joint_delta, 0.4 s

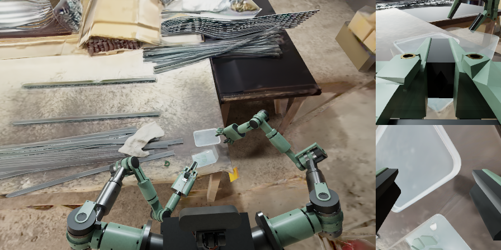R joints 147 -64 -122 -75 63 82 76, 585 -178 65, 27 40 -88, -50 -72 -48, 58. L joints 22 92 49 -105 26 108 -137, 402 3 100, 85 -51 -14, -52 -86 0, 0. Camera -117 48 1321, 55 -1 -84, -6 -100 -2

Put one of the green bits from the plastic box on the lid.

R504493512501488517498502 L504496493499505496508500
